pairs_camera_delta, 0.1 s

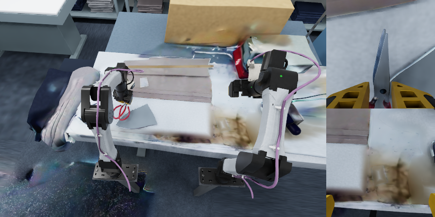R 334 -70 742, 4 3 100, 100 2 -4, 93. L -207 -38 1019, 0 48 88, 97 22 -13, 19. Camera 926, 0 -50 -87

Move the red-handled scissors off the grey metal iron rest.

R: position x=+0 y=+0 z=+0 | L: position x=-36 y=-6 z=+14 rotation rx=-2.0 ry=-4.2 rz=-7.9 grip=-6
